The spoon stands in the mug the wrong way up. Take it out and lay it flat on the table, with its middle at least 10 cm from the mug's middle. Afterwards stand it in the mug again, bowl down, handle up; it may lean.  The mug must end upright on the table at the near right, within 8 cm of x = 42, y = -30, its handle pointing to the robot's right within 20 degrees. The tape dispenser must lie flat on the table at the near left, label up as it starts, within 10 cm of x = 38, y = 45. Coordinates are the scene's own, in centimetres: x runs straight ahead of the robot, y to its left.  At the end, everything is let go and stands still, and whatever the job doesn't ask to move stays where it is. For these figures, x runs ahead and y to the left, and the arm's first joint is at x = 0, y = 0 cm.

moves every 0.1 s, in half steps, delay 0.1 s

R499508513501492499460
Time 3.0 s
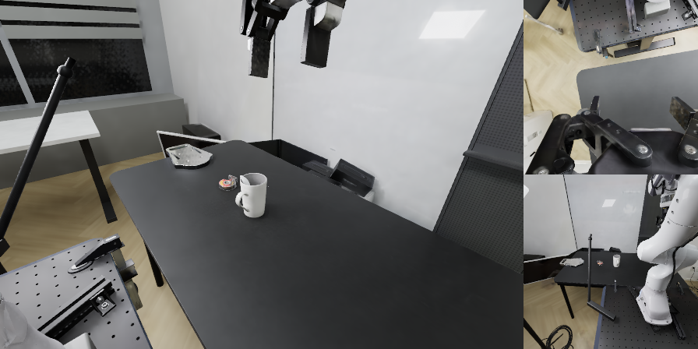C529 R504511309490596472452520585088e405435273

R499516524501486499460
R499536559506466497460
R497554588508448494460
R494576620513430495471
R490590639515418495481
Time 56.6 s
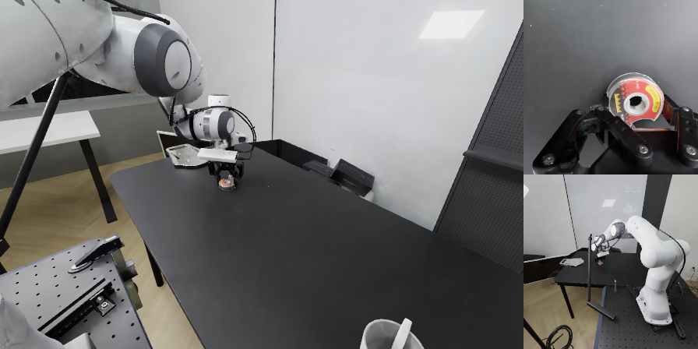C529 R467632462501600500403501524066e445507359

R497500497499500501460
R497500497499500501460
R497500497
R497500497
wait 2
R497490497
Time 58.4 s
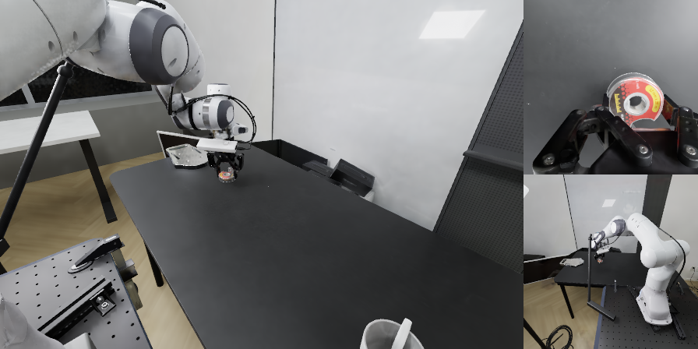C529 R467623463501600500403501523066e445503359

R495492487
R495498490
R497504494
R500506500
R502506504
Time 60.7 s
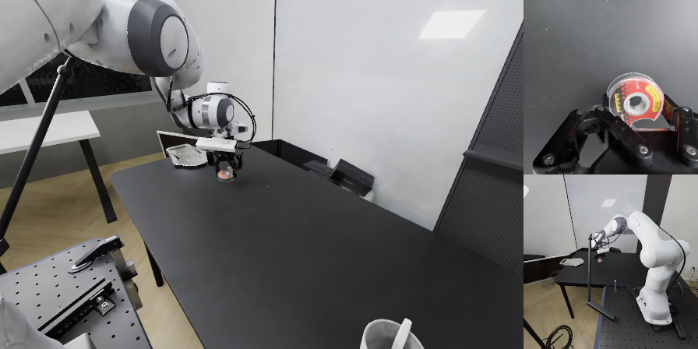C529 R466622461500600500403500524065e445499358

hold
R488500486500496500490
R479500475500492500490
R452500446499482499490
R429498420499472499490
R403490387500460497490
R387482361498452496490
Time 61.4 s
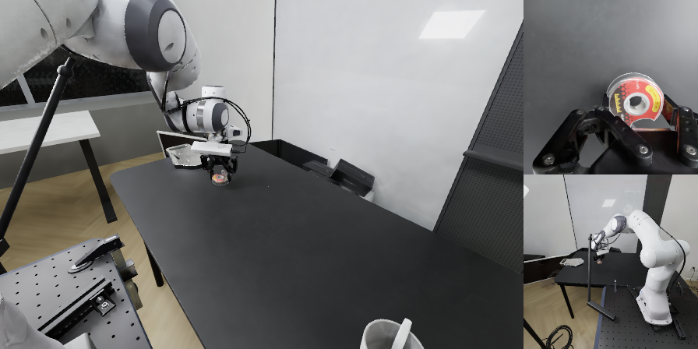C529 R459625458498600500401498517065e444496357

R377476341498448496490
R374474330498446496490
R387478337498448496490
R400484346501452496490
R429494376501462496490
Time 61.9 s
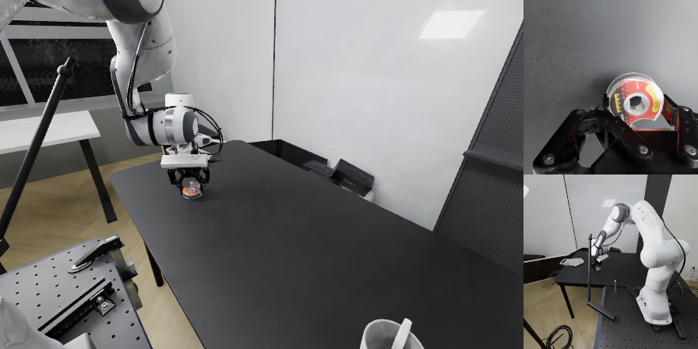C529 R435626437499600499401498487065e440481353

R453504404503472497490
R480506437503482497490
R500504462503488497490
R509502478501492496490
R511502485503492497490
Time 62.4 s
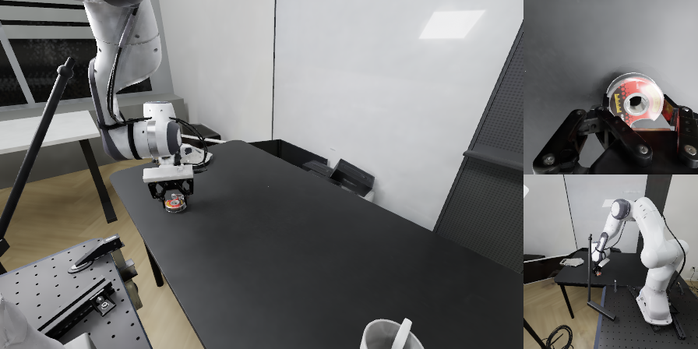C529 R426630424498600499403498475065e437476352

R508506488503494497490
R505512489503494497490
R504510490503494497490
R503506491503494497490
R504502493503494497490
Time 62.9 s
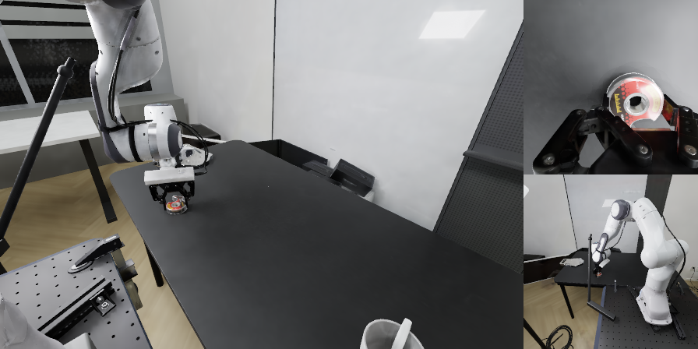C529 R427631423498600498403498475065e437477352

R504502493503494497490
R504502493503494497490
R504500493
R503500491
R503500491
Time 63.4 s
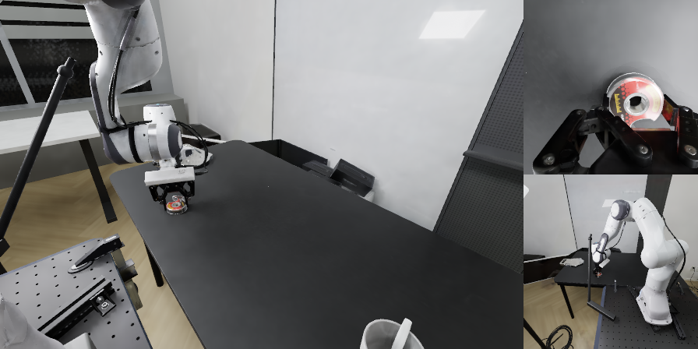C529 R427631423499600499404499473065e437477352

R503500491501498499521
R503500491501498499521
R503500491501500499521
R501498493500500500513
R501496496
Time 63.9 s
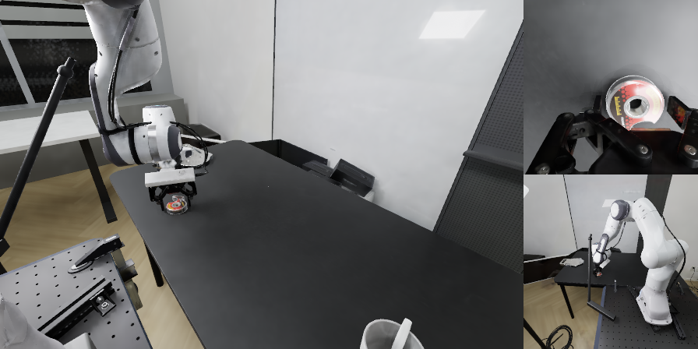C529 R427632423500600500404500472083e436477352

R500494500
R500494500
R500494500
R500494500
R500494500
R500494500
R501496499
R500490497
R500482494
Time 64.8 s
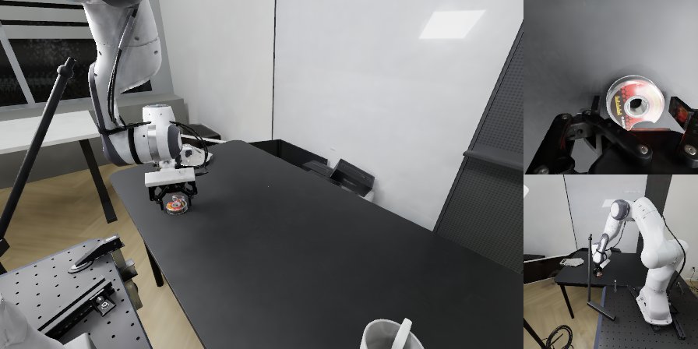C529 R428631423500600500404500472087e436476352

R500462494
R501442493
R501426490
R502418486
R501432484
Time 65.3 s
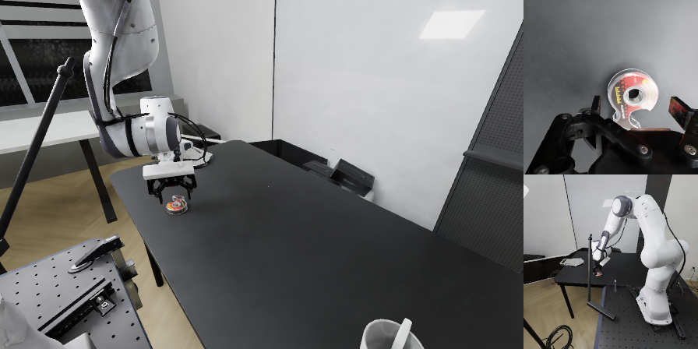C529 R428624424500600502404500472087e437471349

R501448484
R498470484
R497488486
R495496487
R495500490
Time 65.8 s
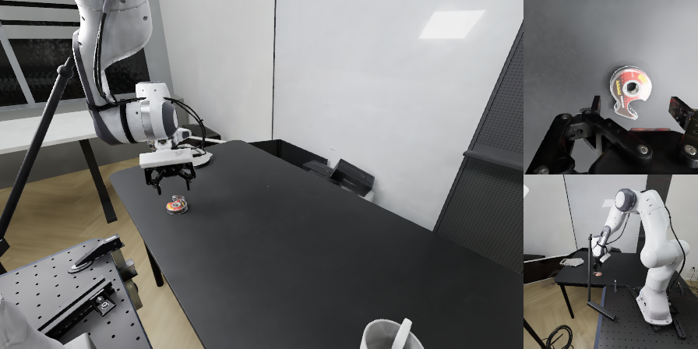C529 R428616423501600502404502472087e437465344

R496500493
R496498496
R497498497
hold
hold
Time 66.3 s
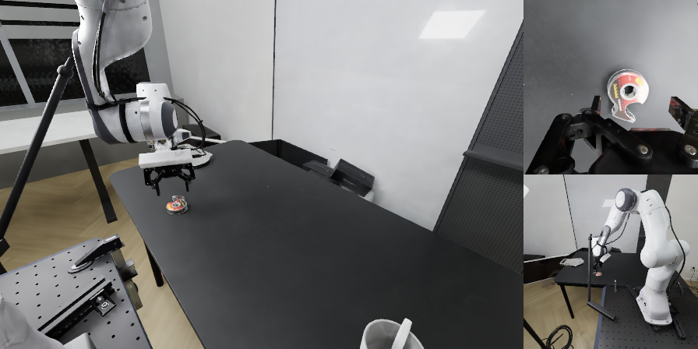C529 R428616421500600500404500472087e437465344

hold
hold
R500500503
R502502504
R500502503
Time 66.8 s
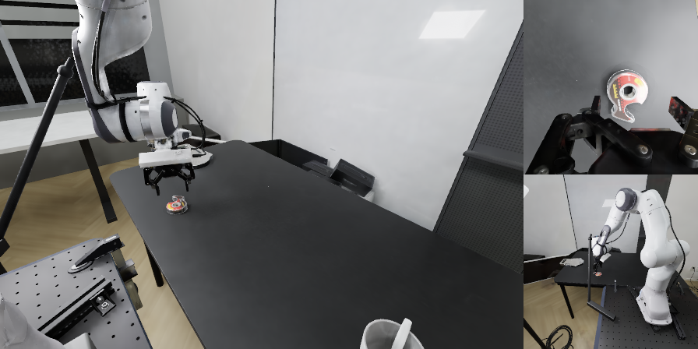C529 R428616421500600500404499472087e437465344

R500502503
hold
hold
hold
hold
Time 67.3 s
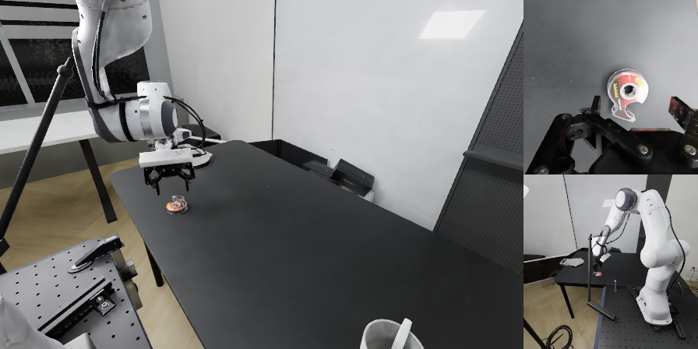C529 R428616421500600500404500472087e437465344

hold
hold
hold
hold
hold
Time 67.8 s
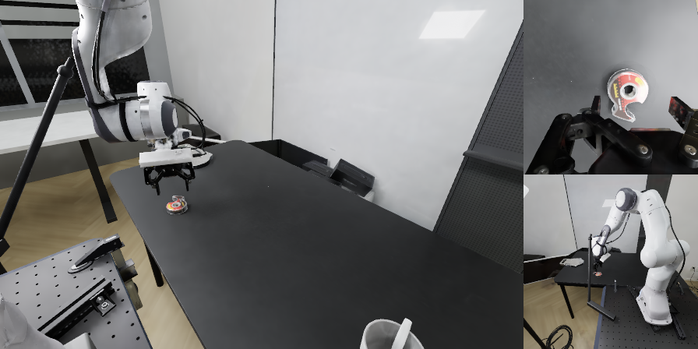C529 R428616421500600500404500472087e437465344

hold
hold
hold
hold
hold
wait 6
done
